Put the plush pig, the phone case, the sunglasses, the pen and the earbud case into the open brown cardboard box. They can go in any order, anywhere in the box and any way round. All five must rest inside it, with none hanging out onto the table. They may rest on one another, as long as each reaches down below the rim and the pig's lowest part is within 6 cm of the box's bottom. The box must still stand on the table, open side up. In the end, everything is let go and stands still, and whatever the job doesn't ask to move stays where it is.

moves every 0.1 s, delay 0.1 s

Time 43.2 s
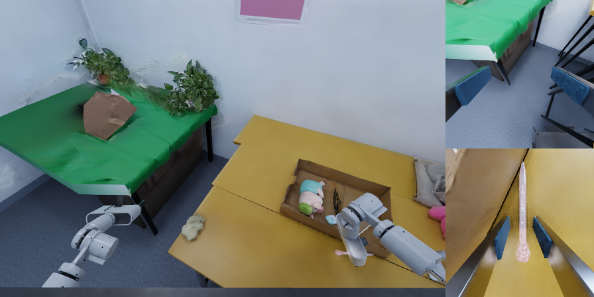C542 R635724324540592498496500400034e635627270 L397698371499566575600499502094e394644242 E500543

hold
hold
hold
hold
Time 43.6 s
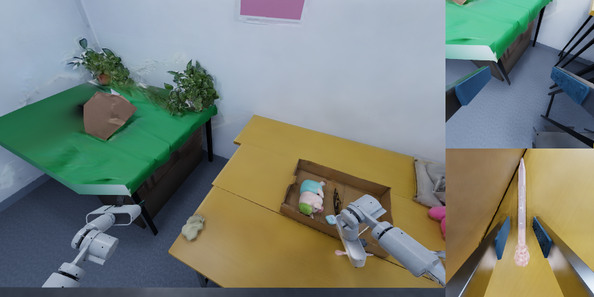C542 R635724323540592498496499400034e633628269 L397698371499566575600499502094e394644242 E500543

R500500500500500500466
R500500500500500500466
R500500500500500500478
R500500500500500500491
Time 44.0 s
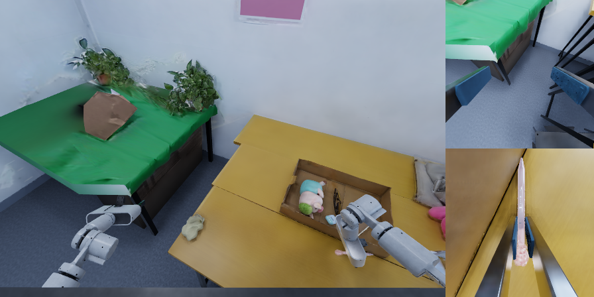C542 R635724323540592498496499400009e634628269 L397698371499566575600499502094e394644242 E500543

R500500500500500500492
R500500500500500500492
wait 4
R498491497
R497483493
R495469487
R492456484
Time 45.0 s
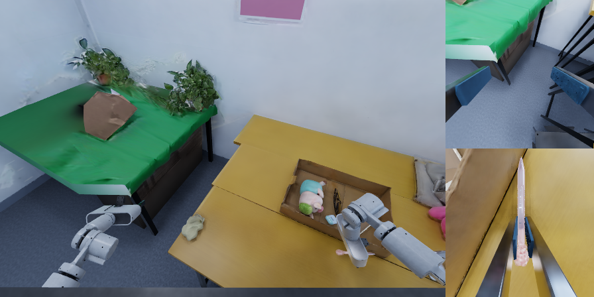C542 R633716321540592498496500400009e637626268 L397698371499566575600499502094e394644242 E500543

R499454494500497500492
R507454506500494500492
R519467528500483500492
R529481545501473500492e522479505
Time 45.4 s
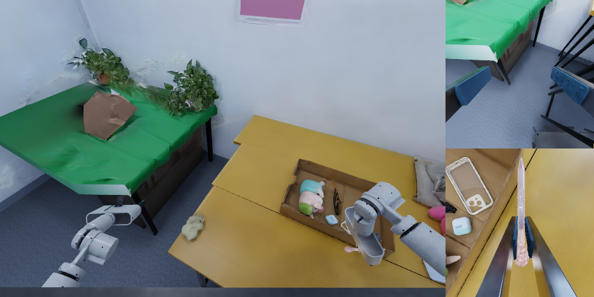C542 R635699324539592503511499401009e646620268 L397698371499566575600499502094e394644242 E500543

R534493551501472500492e520482502
R534502552501471500492
R528520545501483500492
R524536536500494500492
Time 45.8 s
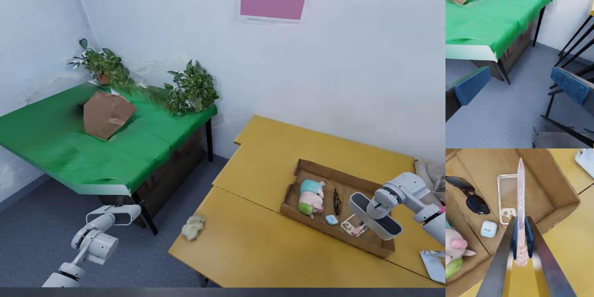C542 R650701345535592519547500412009e651615271 L397698371499566575600499502094e394644242 E500543

R514540522
R506540509
R502529504
R499517501
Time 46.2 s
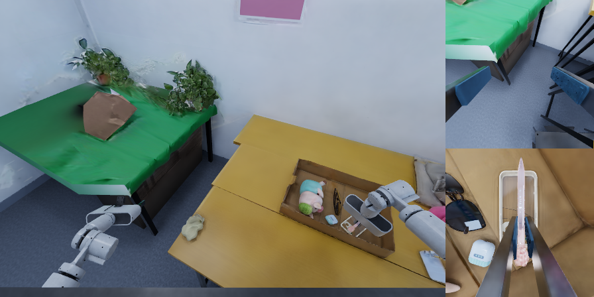C542 R654718350534592518549499413009e644618274 L397698371499566575600499502094e394644242 E500543

R499507501
R499501501
hold
hold
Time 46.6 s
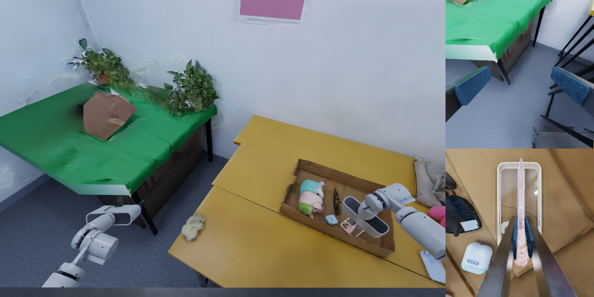C542 R653719351534592519550500413009e642620275 L397698371499566575600499502094e394644242 E500543

R500499500501500500524
R500499500501500500524
R501499499500501499516
hold
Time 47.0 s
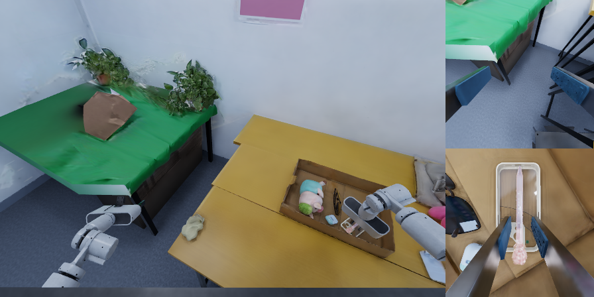C542 R654719351535592519549500413032e643619274 L397698371499566575600499502094e394644242 E500543

R499490499
R499481498
R499465490
R497452482
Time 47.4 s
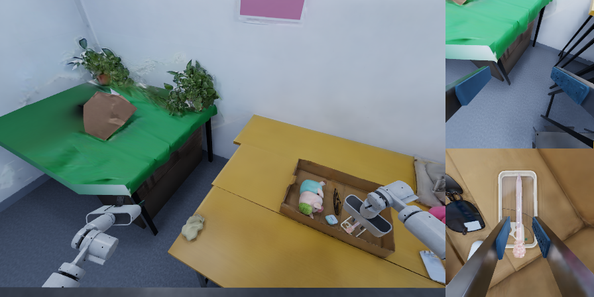C542 R653710350535592520549500413032e648616272 L396698371499566575600499502094e394644242 E500543

R498450477
R498452474
R499465480
R500478486
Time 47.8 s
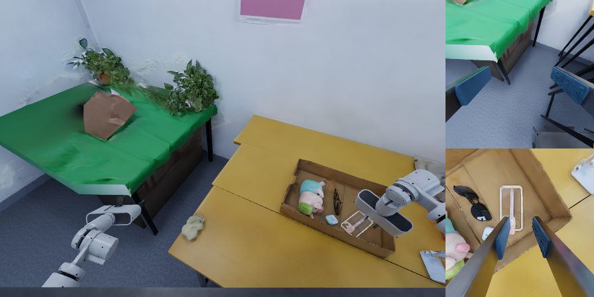C542 R651691341535592520549500413032e658609268 L397698371499566575600499502094e394644242 E500543

R499489493
R500497499
R499500500
hold
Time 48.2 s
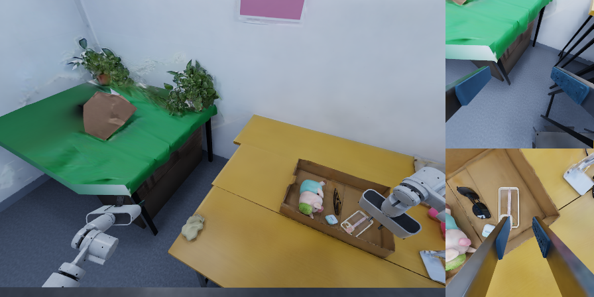C542 R651688339535591520549500413032e660607267 L397698371499566575600499502094e394644242 E500543

hold
hold
hold
hold
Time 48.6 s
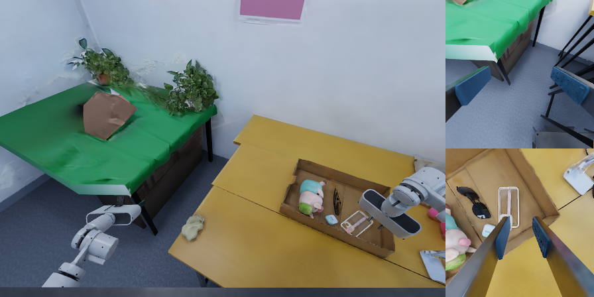C542 R651688339535592520549500413032e660607267 L397698371499566575600499502094e394644242 E500543

hold
hold
hold
hold
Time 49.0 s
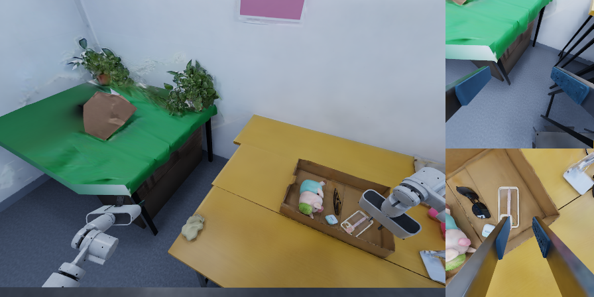C542 R651688339535592520549500413032e660607267 L397698371499566575600499502094e394644242 E500543

hold
hold
hold
hold
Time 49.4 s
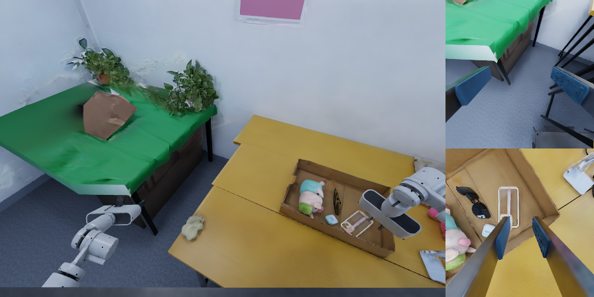C542 R651688339535592520549500413032e660607267 L397698371499566575600499502094e394644242 E500543

done
